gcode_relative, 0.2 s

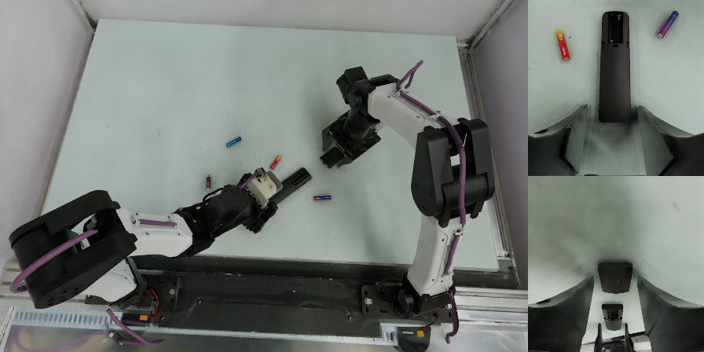R 359 -155 15, 1 0 -100, -76 -65 0, 54. L 219 24 19, 56 -64 -53, -76 -66 0, 61. Camera -27 21 821, 36 1 -93, 5 -100 1

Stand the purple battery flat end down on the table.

T1 G91 G1 X-1.5 Y0.8 Z14.7 A0.3 B-0.1 C-0.3 S54.4
T2 G91 G1 X-5.1 Y7.3 Z6.5 A1.3 B0.6 C0.0 S61.8
